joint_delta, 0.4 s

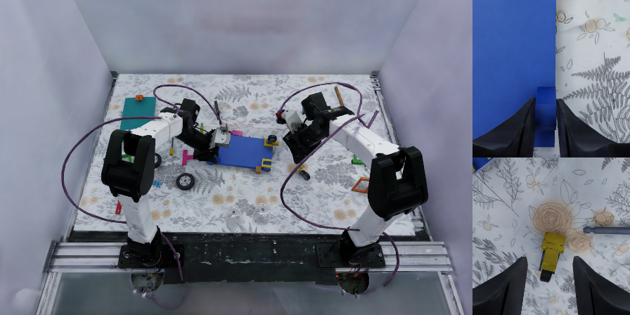R joints 19 94 69 -46 -16 -27, 308 -167 87, 20 35 -91, 76 -65 -9, 36. L joints -17 107 73 -47 45 79, 319 112 54, -10 -71 -70, -99 14 -1, 14. Camera -194 36 937, 50 1 -86, 0 -100 -1

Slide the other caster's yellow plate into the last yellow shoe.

R527505527425604593501 L495499499500494499486
